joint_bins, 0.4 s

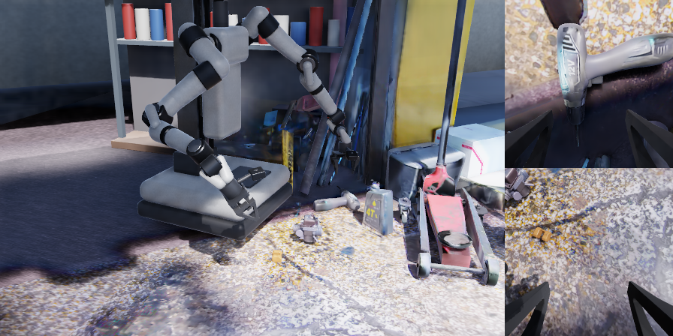R joints 37 44 40 -112 1 17 -72, 369 -419 281, 42 43 -80, 69 -72 -2, 74. L joints -39 15 14 5 -63 -10 -38, 432 374 157, 8 -12 -99, -82 -57 0, 71. Torso joints 150. Base. Camera 961 -1588 901, -42 84 -34, 89 45 0

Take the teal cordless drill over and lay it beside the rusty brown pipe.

done
